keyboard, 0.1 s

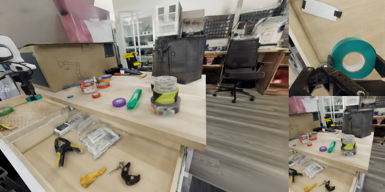R -721 253 586, 1 100 -2, -66 2 75, 72. Camera 281, -3 44 90, 100 7 0

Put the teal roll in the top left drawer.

> a19 f22 w1 x40
